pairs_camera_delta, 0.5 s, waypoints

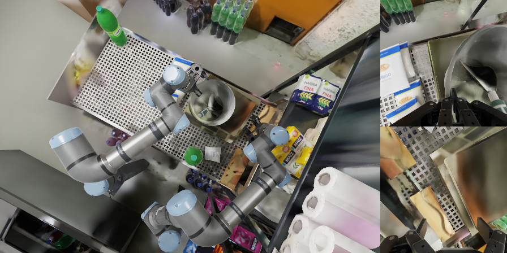R 372 2 1123, 0 -12 99, -50 -86 -10, 87. L 30 -194 1040, 31 1 95, 69 69 -23, 5. Camera 1333, -1 -8 -100

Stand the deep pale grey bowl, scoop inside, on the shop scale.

R: position x=+0 y=+0 z=+0 grip=+1 | L: position x=+85 y=-32 z=+24 rotation rx=-0.1 ry=-0.1 rz=+0.0 grip=-5
